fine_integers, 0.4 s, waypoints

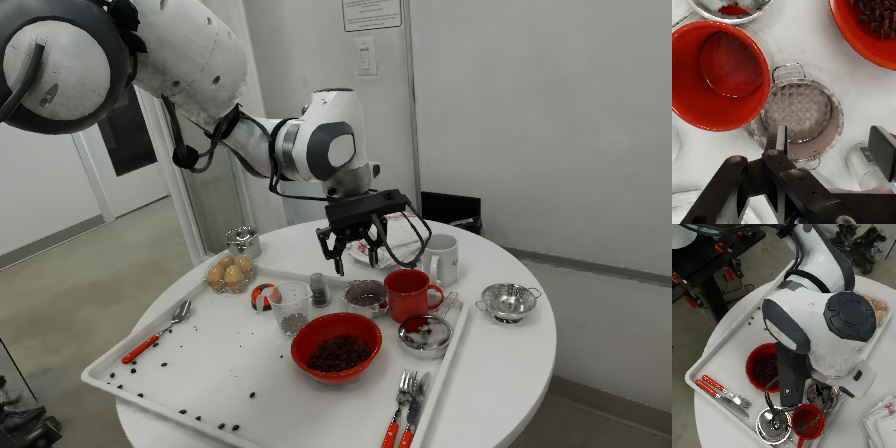R 728 -89 126, 0 1 -100, -74 67 1, 58. Camera 120 -516 576, 72 55 -43, 54 -83 -14
72828,-8891,12635,-12736,28681,112,5821

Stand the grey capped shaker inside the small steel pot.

73057,-1578,13029,-12219,29002,83,5920
